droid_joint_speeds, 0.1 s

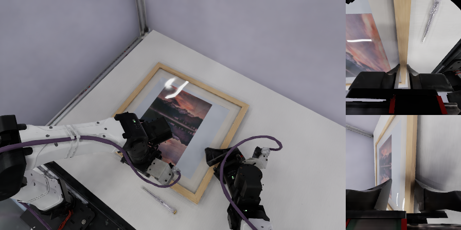R joints 31 113 51 34 -7 55, 391 -2 41, 67 57 -48, 2 -65 -76, 67. L joints -28 94 58 -55 6 60, 231 201 41, -6 -9 -99, -100 -5 7, 21. Camera 137 -6 756, 37 26 -89, 57 -82 0

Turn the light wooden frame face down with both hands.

[0.00, -0.01, -0.02, 0.01, 0.00, 0.00, 0.22, -0.02, 0.01, 0.02, -0.01, -0.02, -0.02, 0.91]
